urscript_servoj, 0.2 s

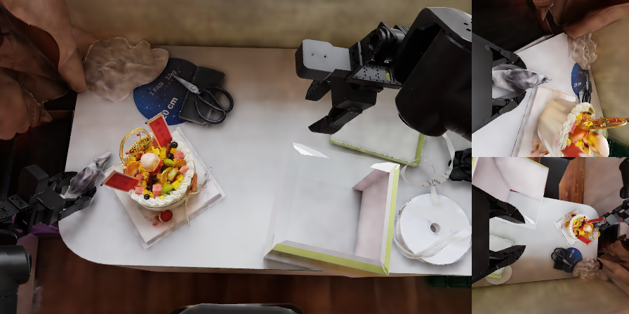R joints 49 -132 -63 -105 -55 43 64, 467 -159 301, 0 34 -94, 100 0 0, 55. L joints 17 38 19 -113 5 39 -55, 409 371 14, 54 -46 -71, -64 -77 1, 53. Camera 164 -3 992, 30 -1 -95, -2 -100 0
servoj([0.8620, -2.2953, -1.0996, -1.8340, -0.9592, 0.7530, 1.1205]) # right
rq_move(105) # right
servoj([0.2953, 0.6575, 0.3299, -1.9695, 0.0837, 0.6842, -0.9646]) # left
rq_move(111) # left

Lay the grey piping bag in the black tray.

rq_move(102) # right
servoj([0.2938, 0.6605, 0.3284, -1.9732, 0.0799, 0.6885, -0.9619]) # left
rq_move(220) # left
